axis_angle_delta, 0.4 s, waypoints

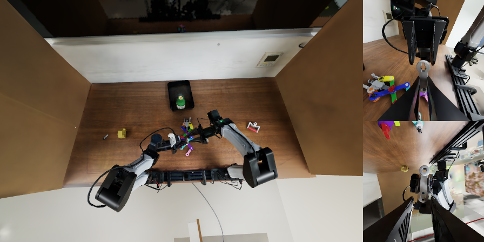R 204 -23 184, -24 91 -32, -97 -20 15, 32. L 190 5 150, 18 -96 -20, -96 -22 17, 13. Camera 28 26 910, 37 0 -93, -4 -100 -1

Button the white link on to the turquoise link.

right position: 1.1 -4.3 0.9; rotation: -0.37 -0.93 -0.05 2.4; gripper: 3.1
left position: 0.1 -0.1 0.2; rotation: -0.41 -0.90 0.17 0.5; gripper: 0.0
